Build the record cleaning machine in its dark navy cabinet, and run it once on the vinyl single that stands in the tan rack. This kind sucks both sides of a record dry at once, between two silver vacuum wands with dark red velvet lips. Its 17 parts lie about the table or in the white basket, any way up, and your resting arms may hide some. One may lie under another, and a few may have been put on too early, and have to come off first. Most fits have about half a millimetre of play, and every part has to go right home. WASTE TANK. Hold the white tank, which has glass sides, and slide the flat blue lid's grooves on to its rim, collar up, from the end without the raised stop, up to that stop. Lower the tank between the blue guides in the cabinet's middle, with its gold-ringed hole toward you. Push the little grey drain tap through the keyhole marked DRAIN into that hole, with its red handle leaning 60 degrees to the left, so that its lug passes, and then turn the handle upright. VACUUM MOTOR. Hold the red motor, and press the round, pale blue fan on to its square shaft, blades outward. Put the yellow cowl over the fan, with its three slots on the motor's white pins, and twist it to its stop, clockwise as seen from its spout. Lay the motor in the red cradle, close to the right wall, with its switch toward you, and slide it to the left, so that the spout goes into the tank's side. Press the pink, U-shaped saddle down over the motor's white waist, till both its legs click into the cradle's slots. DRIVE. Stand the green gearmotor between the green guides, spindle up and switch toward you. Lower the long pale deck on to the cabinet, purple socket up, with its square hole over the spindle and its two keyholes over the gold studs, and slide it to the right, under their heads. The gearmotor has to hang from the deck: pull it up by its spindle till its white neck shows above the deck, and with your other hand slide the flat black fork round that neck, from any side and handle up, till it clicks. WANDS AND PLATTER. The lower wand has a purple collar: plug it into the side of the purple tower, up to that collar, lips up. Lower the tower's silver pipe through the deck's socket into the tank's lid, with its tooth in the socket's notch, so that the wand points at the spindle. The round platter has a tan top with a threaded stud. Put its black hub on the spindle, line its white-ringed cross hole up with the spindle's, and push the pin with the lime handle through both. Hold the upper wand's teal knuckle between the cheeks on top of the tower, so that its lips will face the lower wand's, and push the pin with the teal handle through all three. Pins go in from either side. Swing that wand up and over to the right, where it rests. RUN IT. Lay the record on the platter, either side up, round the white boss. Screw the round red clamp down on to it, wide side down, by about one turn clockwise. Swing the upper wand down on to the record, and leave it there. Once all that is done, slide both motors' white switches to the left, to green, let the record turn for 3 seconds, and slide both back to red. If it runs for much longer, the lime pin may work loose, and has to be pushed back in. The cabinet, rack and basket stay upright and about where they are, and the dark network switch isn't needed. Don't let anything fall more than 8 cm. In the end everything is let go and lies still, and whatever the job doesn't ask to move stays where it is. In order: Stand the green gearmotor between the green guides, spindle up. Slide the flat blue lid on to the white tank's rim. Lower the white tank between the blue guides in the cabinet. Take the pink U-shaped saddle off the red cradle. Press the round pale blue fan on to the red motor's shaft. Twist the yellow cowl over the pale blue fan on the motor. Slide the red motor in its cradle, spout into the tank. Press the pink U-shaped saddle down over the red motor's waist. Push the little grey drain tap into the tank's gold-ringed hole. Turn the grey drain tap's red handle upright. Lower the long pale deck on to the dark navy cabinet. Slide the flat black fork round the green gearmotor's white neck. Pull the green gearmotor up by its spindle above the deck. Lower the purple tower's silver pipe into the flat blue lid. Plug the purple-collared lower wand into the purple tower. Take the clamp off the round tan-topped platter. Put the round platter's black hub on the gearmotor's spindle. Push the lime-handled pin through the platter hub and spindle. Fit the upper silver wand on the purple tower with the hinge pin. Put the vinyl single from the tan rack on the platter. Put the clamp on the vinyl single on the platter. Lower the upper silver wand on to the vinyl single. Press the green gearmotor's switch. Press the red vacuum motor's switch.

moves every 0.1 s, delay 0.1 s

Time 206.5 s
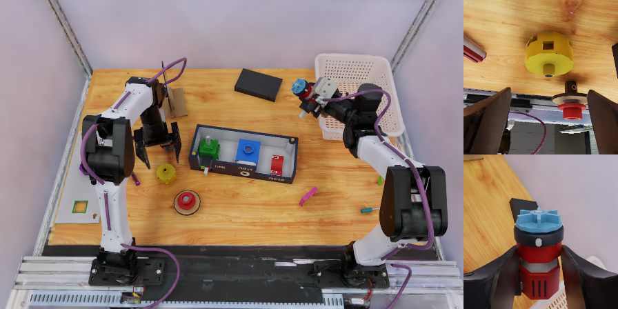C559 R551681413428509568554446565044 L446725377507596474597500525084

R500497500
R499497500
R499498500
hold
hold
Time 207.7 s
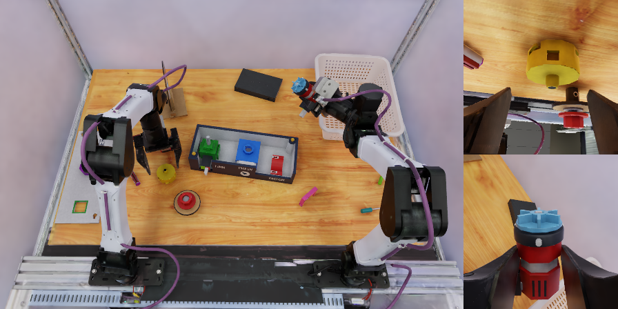C559 R551680413428508569554446564044 L445731374507596472596502528084

L504511505504498498500
L504511503503499498500
L504508503503499498500
L504508501502499498500
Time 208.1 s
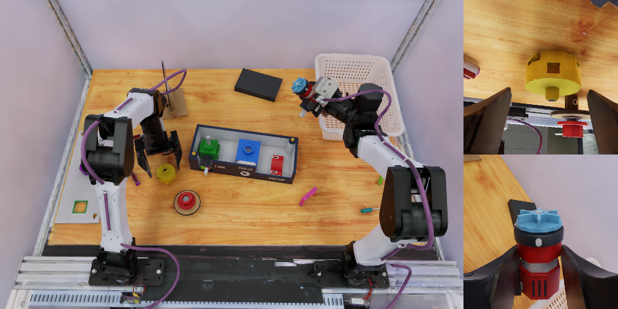C559 R551680413428508569554445564044 L446734374507596473595501530084

L505509499
L505508499
L505506501
L505503503
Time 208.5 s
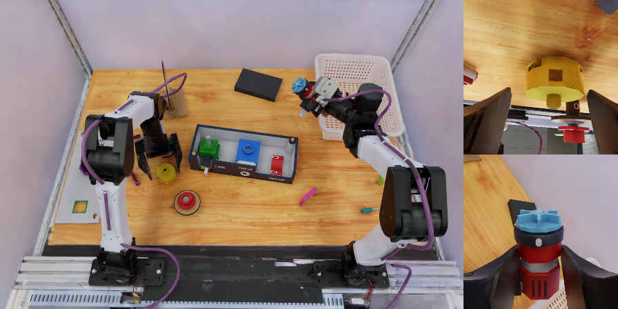C559 R551680413428508569554445564044 L445736373507596473595502530084

L505501504
L505501503
L504501502
L503500502
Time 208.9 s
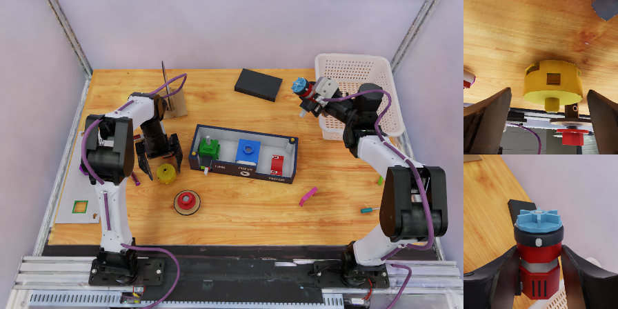C559 R551680413428508569554445564044 L446737373508596474595500531084

L502498502
L501498502
hold
hold
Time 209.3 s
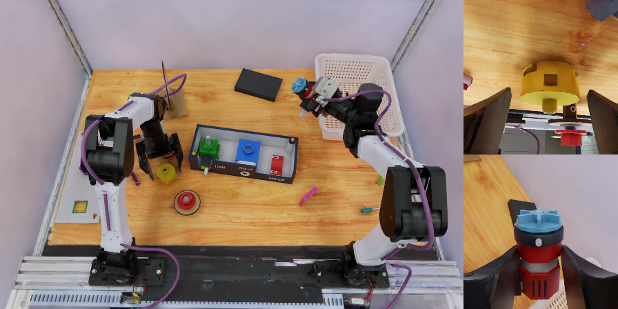C559 R551680413428508569554445564044 L446737374509596475595499531084

hold
hold
L500500500499501500460
L500500500499501500460
L500500500499501500460
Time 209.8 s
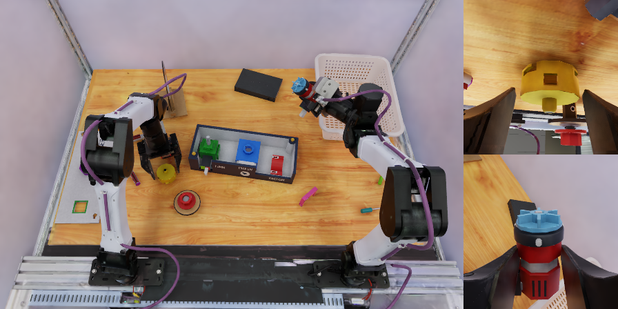C559 R551680413428508569554445564044 L446737374509596475595499531066

L500500500499501500460
L499500500499501500460
L499500500499501500460
hold
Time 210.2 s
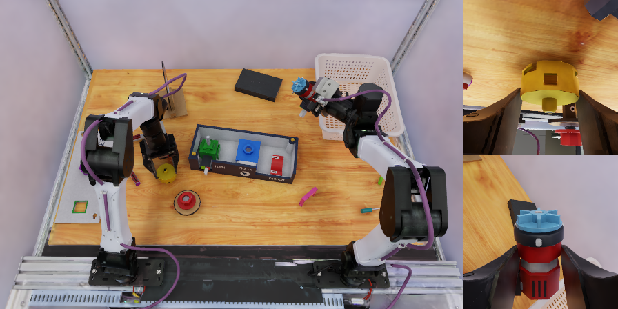C559 R551680413428508569554445564044 L446737374509596475595499531058

hold
L499501498
L499502498
L499502498
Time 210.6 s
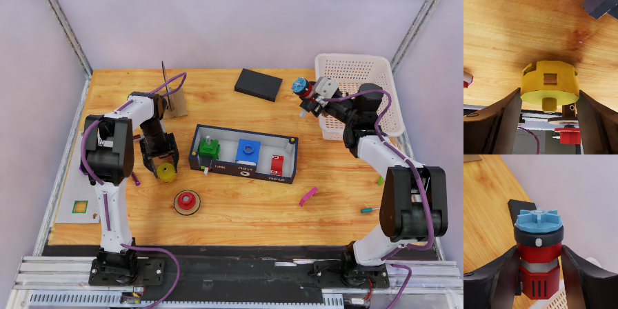C559 R551680413428508569554445564044 L446736374509596475595499531058

L500502499
L500502499
L500502500
L500502500
hold
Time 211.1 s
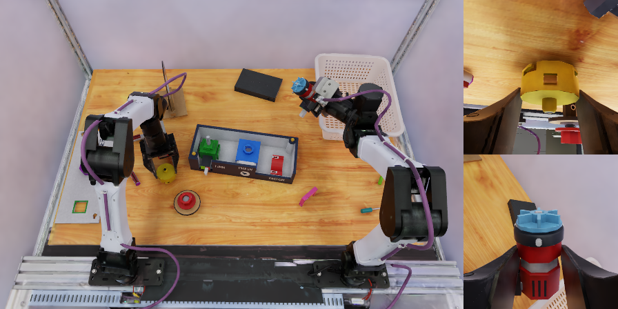C559 R551680413428508569554445564044 L446736374509596475595499531058

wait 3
L500493497499499501490
L499486494
L499471493
L499456494501499500490
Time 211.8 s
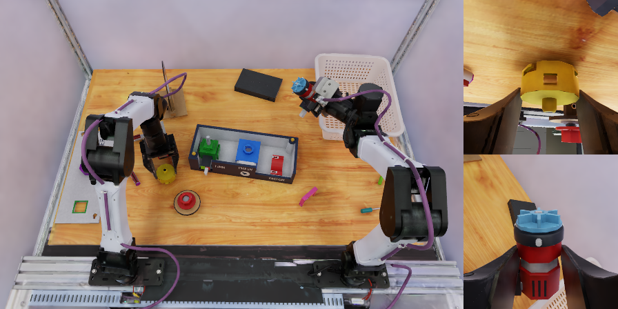C559 R551680413428508569554445564044 L446736373509596473595500530058

L500439498507499498490
L501427501512499497490
L509424507518502493490
L518427512521505490490
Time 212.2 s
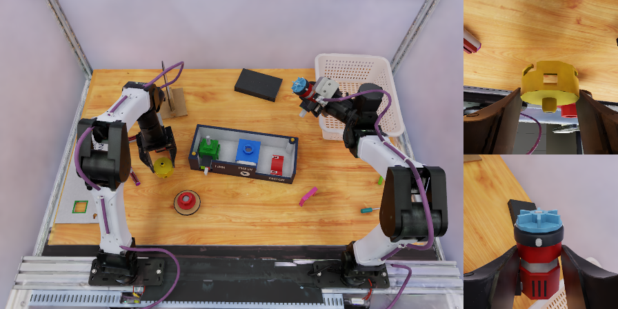C559 R551680413428508569554445564044 L447722374510597478595497530058

L536438521526512484490
R499500500501500500490 L551447528531519480490
R488502498504495497490 L566451533536525476490
R477504497506491494490 L574450541542529473490
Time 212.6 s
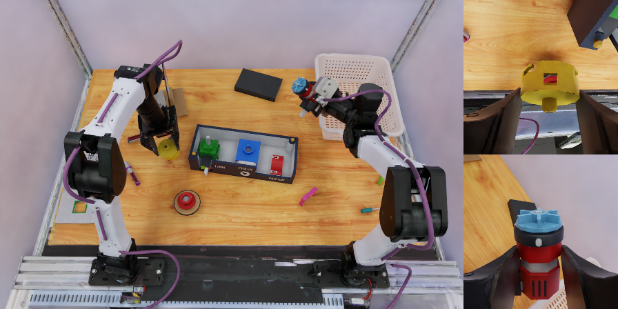C559 R551680413428508569554445564044 L455705379520598497596480518058

R455511494510482489490 L577445546546531472490
R434519492513474485490 L578440549549533471490
R422525492513469484490 L575440546548532472490
R420526493513468483490 L571440542546531473490
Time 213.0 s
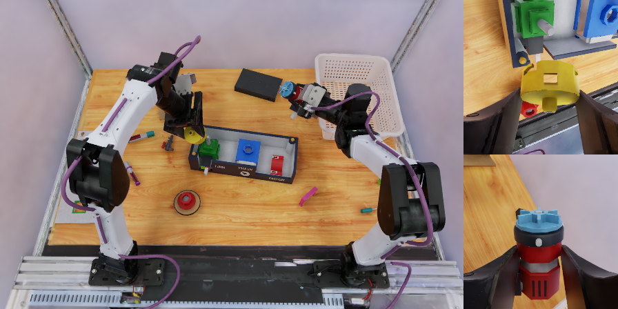C559 R542681411421509561544438565044 L473697386541590516591461486058

R430521494512472485490 L558447535539525477490
R438518494511475487490 L548452528533520481490
R453516494508480490490 L533460521525513486490
R463516495505484492490 L522468516518508490490
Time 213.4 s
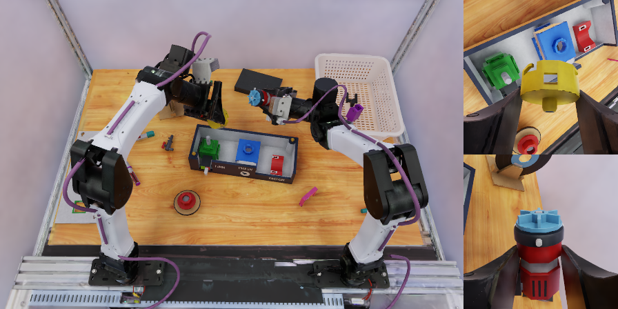C559 R518687410408514537514424564044 L490689395563573528574455451058

R476514496501489495490 L515473512514505492490
R484510497500493497490 L511476511512503493490
R489509497498495498490 L513480512511502494490
R492507497498496499490 L515482514510502494490
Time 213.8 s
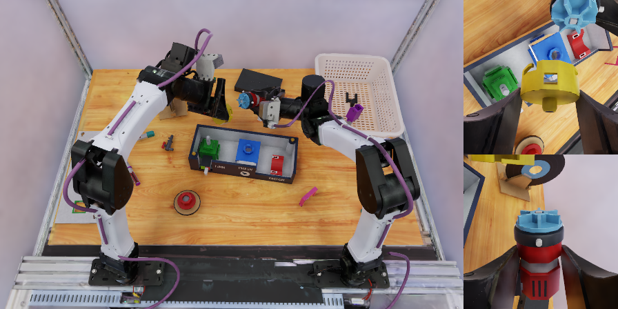C559 R512688409406517530505421561044 L492686396566569530571456446058

R492508498498496499490 L519486516509502494490
R492507498498496499490 L522491519508501495490
R492507498498496499490 L522497519506501496490
R492507498498496499490 L520501517504501496490
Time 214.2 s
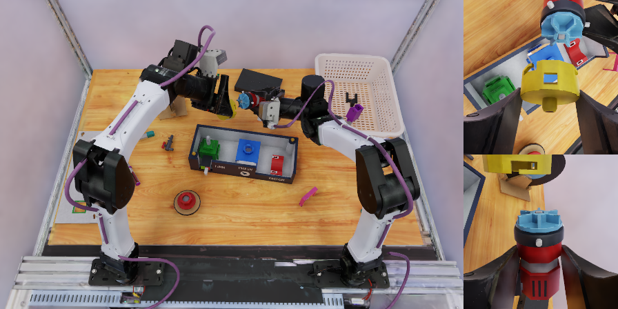C559 R512688409406517530505421561044 L495685398568567532569457442058

R493507497498496499490 L514499513504500497490
R495506497498497499490 L509494512505499496490
R498503498 L507490510505499496490
L507490510505499496490
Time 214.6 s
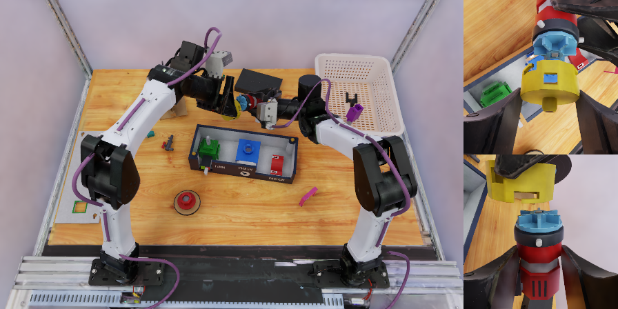C559 R510690409406519527502422562044 L498687400568567530569457442058

L507490509505499496490
L507490509505499496490
L506491508504499497490
L505493506503499497490
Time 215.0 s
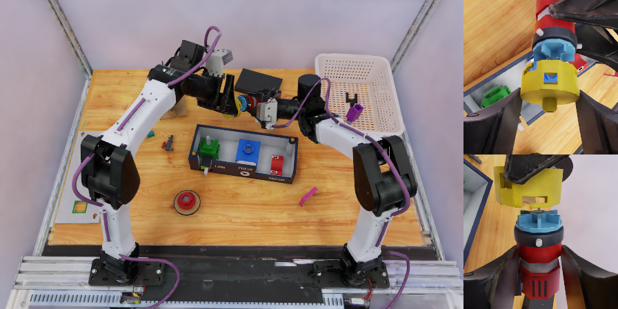C559 R510690409405519526501422562044 L499686401569565532568457441058

L503495503
L502498501
L500501499
L499502498
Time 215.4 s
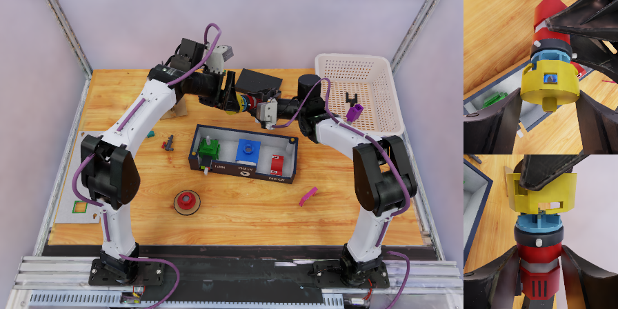C559 R510690409405519526501422562044 L500684403570563534568457440058

L499502498
L499502498
L499502498
L499502498
L499502498
L499502498
L499502498
L499502498
L499502498
L499502498
L499502498
L499502498
L499502498
L499502499
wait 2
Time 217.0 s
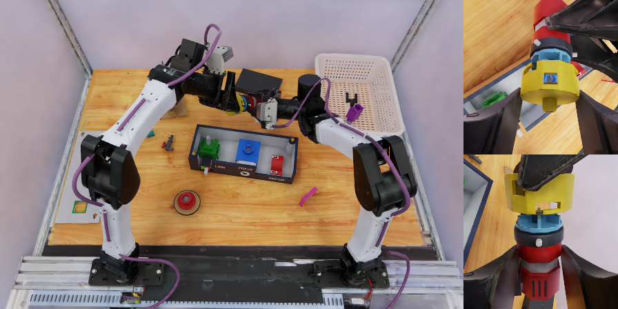C559 R510690409405519526501422562044 L500685402570563534568457441058

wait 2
L503500502
L505500504501500499490
L507500505
L509501506
L510503507
L510503508
L509503509
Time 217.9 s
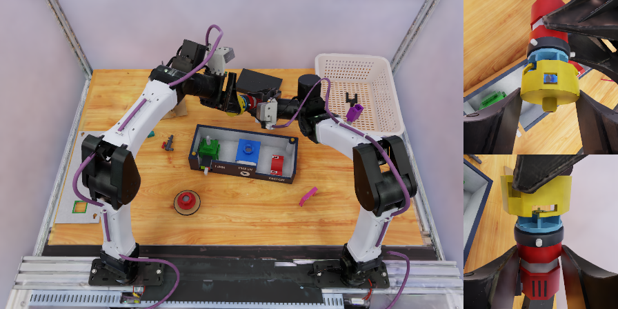C559 R510690409405519526501422562044 L501685402570563533568456440058

L508501510
L508499511503499499490
L507499511503499499490
L507499511503499499490
L507498511503499499490
L507498511503499499490
L507498511503499499490
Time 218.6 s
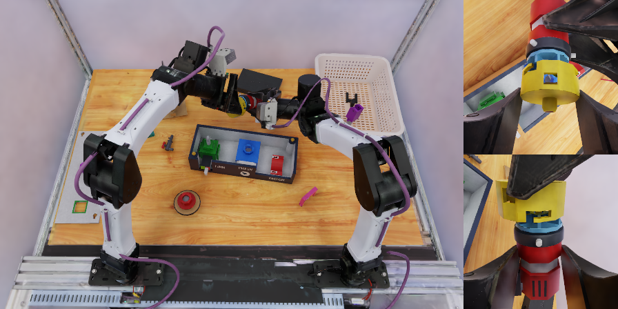C559 R510690409406519527502422562044 L501687402570564532567456441058

L506498510503499499490
R498499497 L504498508503499499490
R496499496 L502498506
R495499495 L501497505
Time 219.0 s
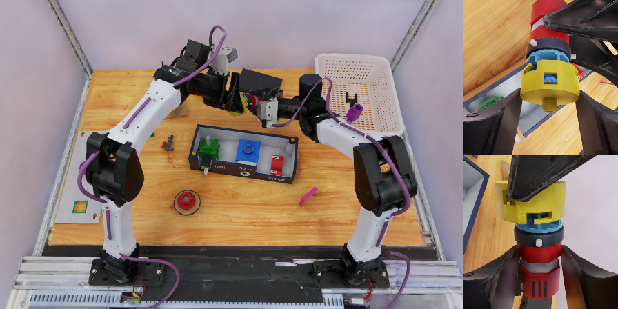C559 R511690410406520529503422562044 L503687403570563533567456441058

R496499495 L500498503
R498500498 L498498500
L497498499
L497498498
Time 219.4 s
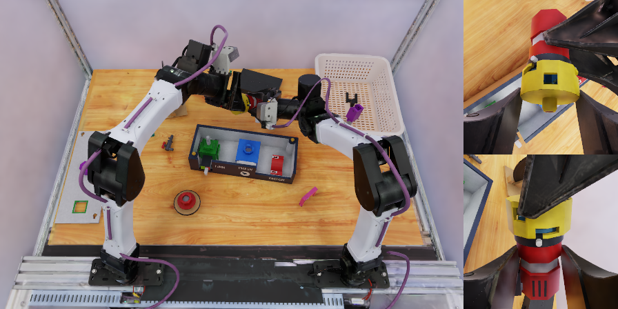C559 R510690409405519526501422562044 L504687405571562534567457440058

L497498498
L497498498
L498498498
L498498498
L498498498
L498498498
L498498498
L499498498
L499498498
L500497498
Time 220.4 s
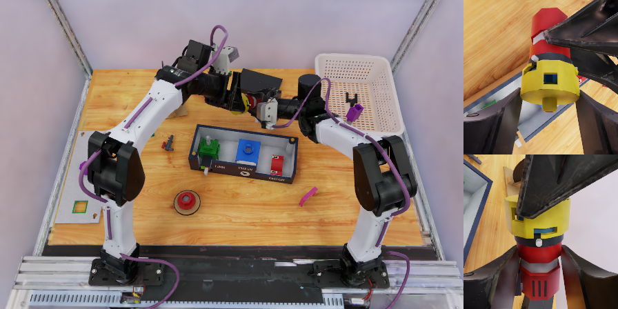C559 R510690409405519526501422562044 L504687405570562534567457440058

L500497498
L500497498
L501499501
L503501503500499500490
L504501504
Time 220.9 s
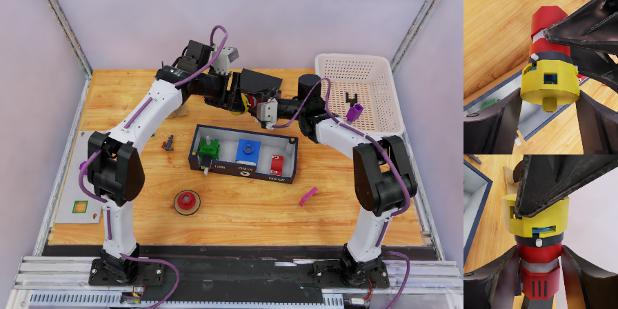C559 R510690409405519526501422562044 L503687404570563534568457440058

L506503506
L507505507499499500490
L507507507
L508509506
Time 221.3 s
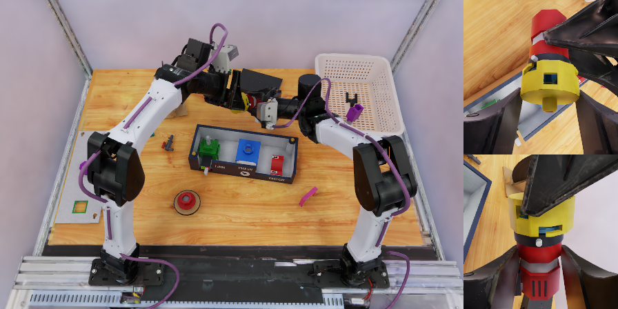C559 R510690409405518526502421561044 L503685405570562535568457441058

R501503499 L508511506
R501504499 L508511505
R501504499 L508511505
R501504499 L508511505
